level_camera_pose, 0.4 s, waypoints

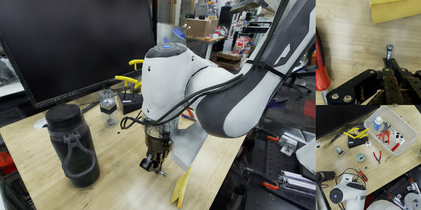R 17 406 274, 0 100 1, -58 1 -82, 6. Camera 434, 3 55 83, 100 -5 0
R504601319500600501442501418006

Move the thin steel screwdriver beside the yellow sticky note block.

R506604319500600500450500414000
